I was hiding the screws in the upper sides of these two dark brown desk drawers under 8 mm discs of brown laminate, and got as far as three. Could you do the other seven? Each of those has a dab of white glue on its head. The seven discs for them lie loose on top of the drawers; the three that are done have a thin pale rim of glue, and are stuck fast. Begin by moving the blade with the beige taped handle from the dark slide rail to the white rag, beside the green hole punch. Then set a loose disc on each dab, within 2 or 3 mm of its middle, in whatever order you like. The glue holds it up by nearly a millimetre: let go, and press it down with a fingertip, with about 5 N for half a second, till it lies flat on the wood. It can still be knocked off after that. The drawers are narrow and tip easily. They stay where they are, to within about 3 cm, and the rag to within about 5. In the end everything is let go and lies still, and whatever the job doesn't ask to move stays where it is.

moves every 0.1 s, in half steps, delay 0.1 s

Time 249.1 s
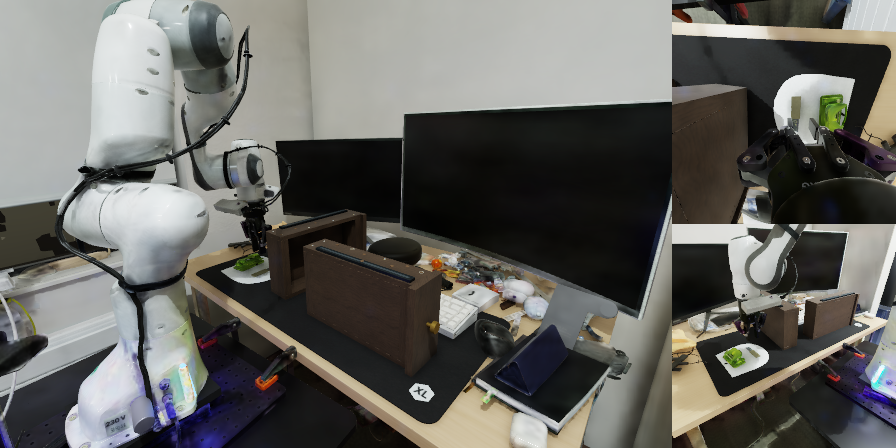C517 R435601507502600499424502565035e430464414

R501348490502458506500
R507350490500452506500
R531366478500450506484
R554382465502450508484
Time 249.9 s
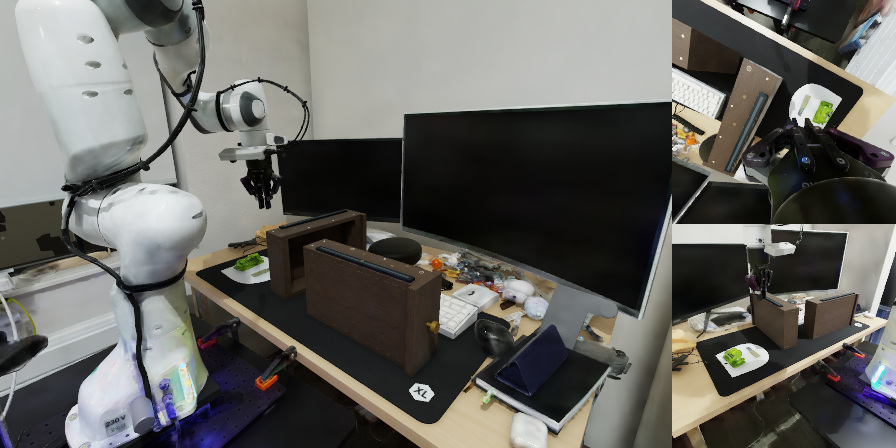C517 R447565498503600499405503530019e421456389

R546504463502474508500
R550504463504470506500
R563504456504468506500
R550502467504474506500
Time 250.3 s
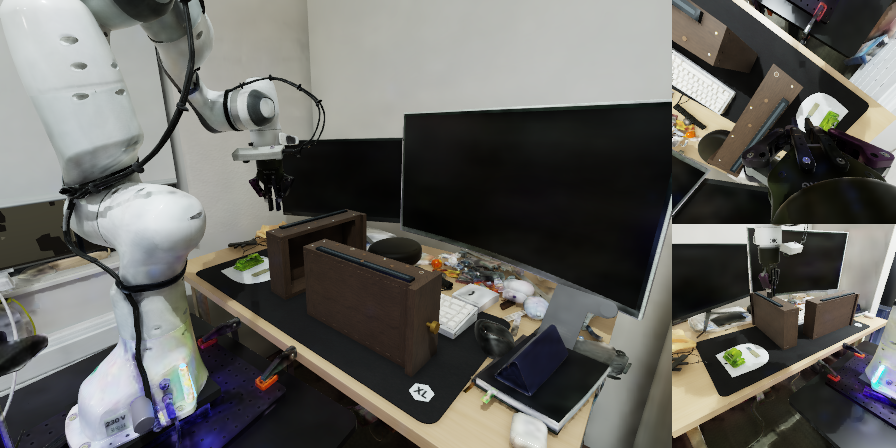C517 R456565491502600498402503517019e421456385

R550506469506472506500
R546512473506470506500
R546516475506468504500
R537514486506476504500
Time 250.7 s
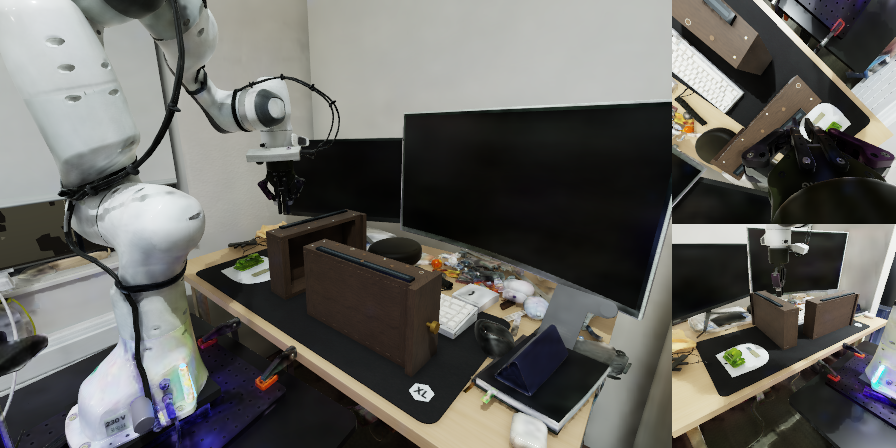C517 R464566484501600497400501505019e421456382

R530518496508474502500
R526522504508472502500
R524524505508472500500
R524524507508474500500
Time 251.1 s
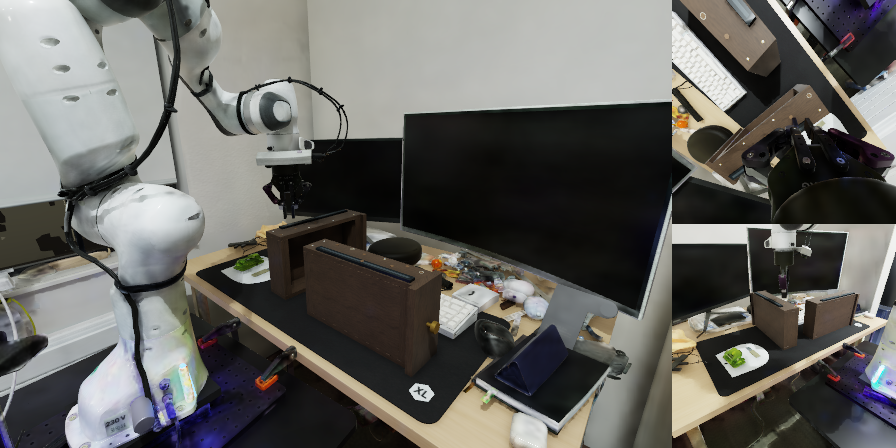C517 R467568480500600496400500494019e422456381

R521518511508480500500
R519520513508486500500
R519520517508492500500
R517524519508494500500
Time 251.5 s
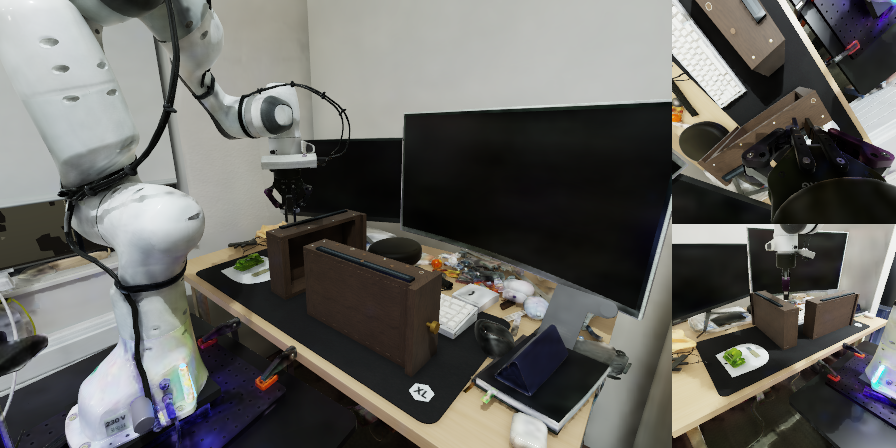C517 R468570478499600496401499486019e422456381

R517524519508494500500
R517526521508494500500
R517522521508494500500
R517516523508496500500
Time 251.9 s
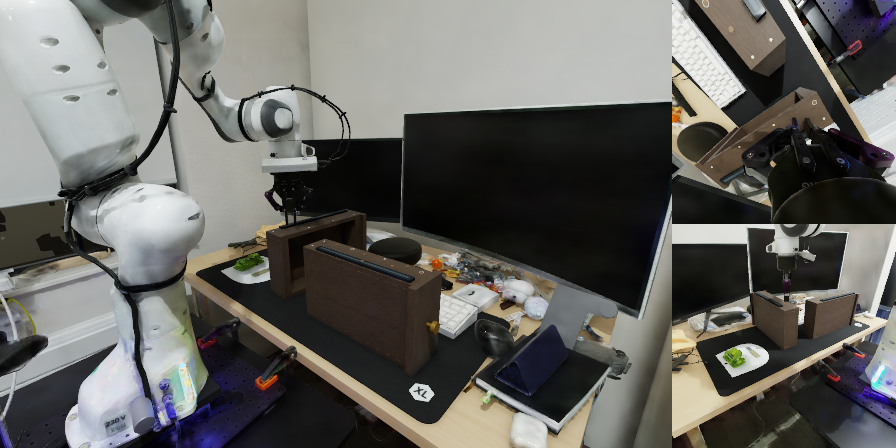C517 R468572478500600497401499486019e422456381

R517512523508496500500
R517510523508496500500
R517510523506496500500
R517510523506496500500
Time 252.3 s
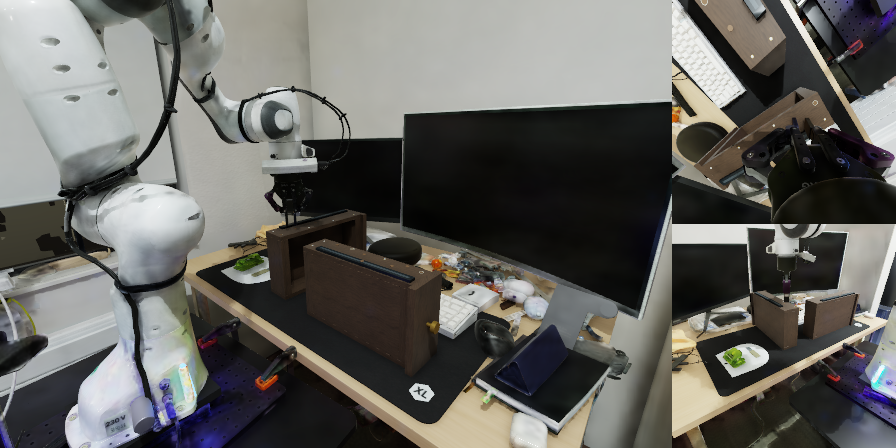C517 R468573478500600497401499486019e422456381

R513510519506496500500
R509508515
R503504510
R500500506
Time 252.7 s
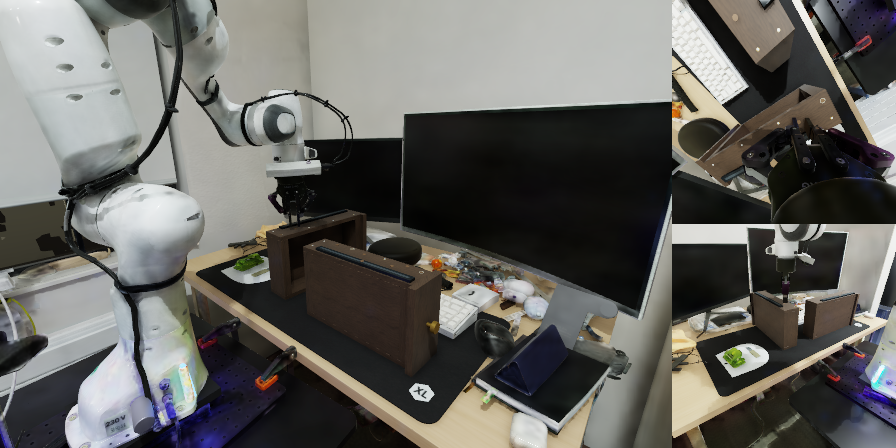C517 R470574480500600500401500484019e423456383

R498496506
R498494504
R498496502
hold
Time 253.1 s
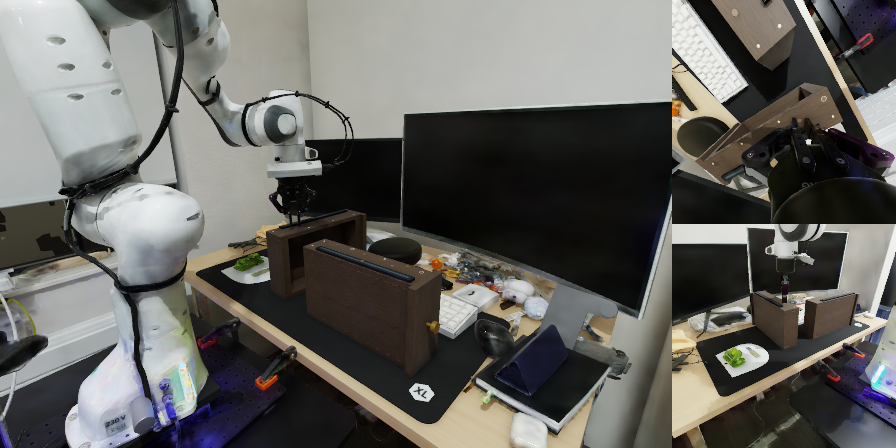C517 R471574481500600500401500484019e423456383

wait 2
R498506498
R498512498
R498518500
R498520500
R500518502
R500512502
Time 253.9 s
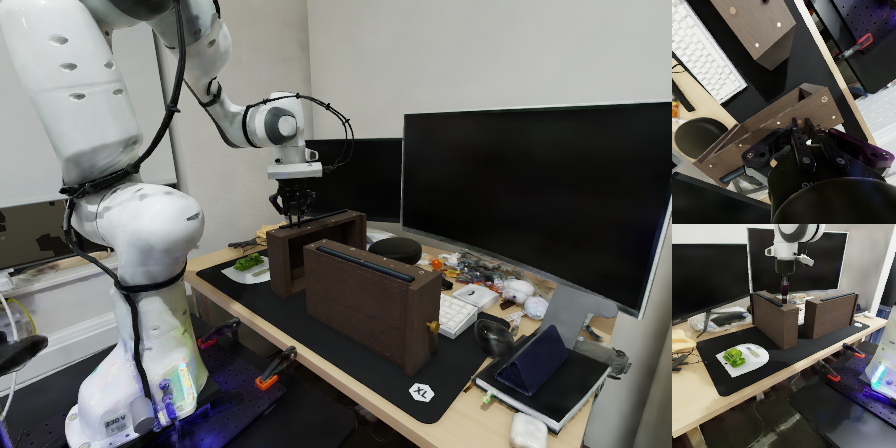C517 R470576481499600500401499484019e424456384

R500508500
R500504500
hold
hold
hold
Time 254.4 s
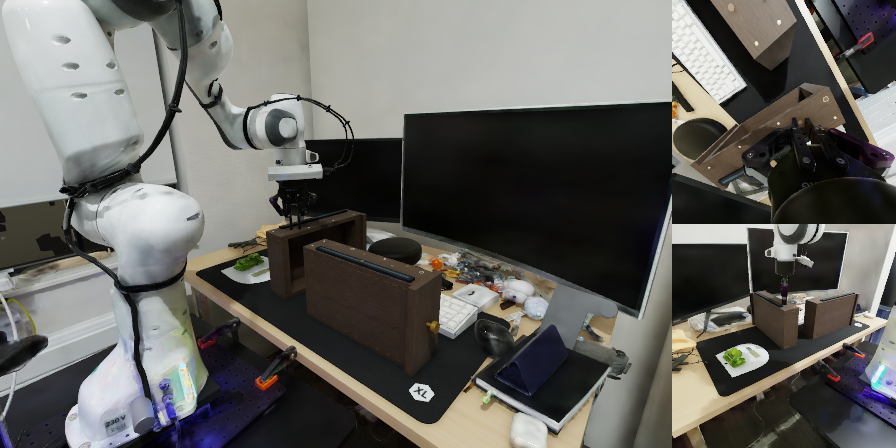C517 R470576481499600500401499484019e424456385

R498504498
R498504498
R498504498
R498504498
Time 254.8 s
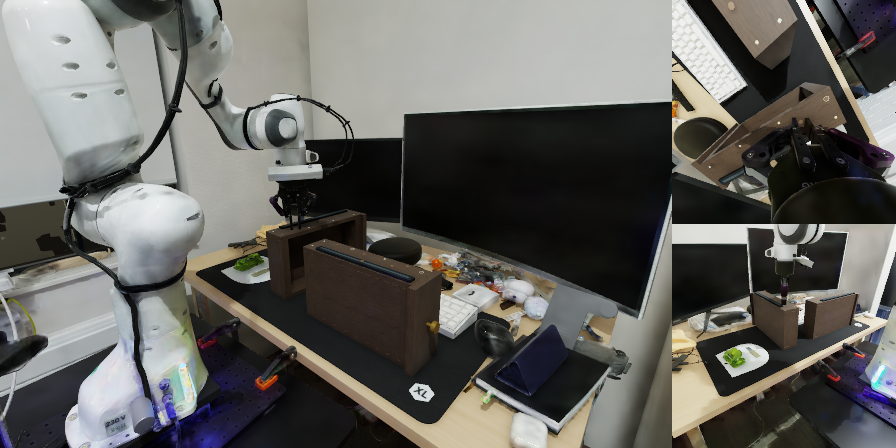C517 R471576481499600500401500484019e424456385

R498504498
R498504498
R498504498500500500480
R498504498500500500480
R498502496498500500484
R496502494498500500494
